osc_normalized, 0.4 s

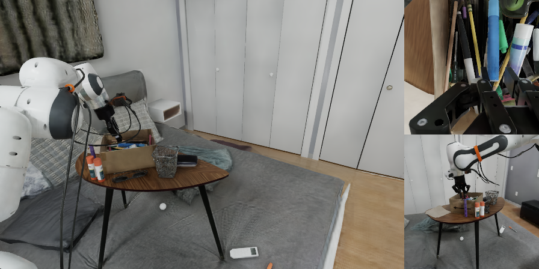R 681 296 109, 19 -22 -96, -75 -66 0, 26. Camera -67 -478 567, 83 39 -41, 42 -91 -2

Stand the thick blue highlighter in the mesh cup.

[0.002, -0.002, 0.002, -0.003, -0.003, 0.002, 0.42]
